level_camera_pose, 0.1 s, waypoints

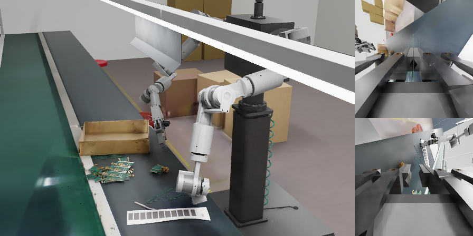R -72 795 1827, 15 51 -85, -25 -81 -53, 18. L 58 887 1514, -10 56 82, 26 81 -52, 1. Camera 917, 0 34 94, 100 0 0
R482699707515551415475419447018 L515722628490556582526581448001

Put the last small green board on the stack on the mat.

R483699706516551416475420446020 L515722628491555583527582449000
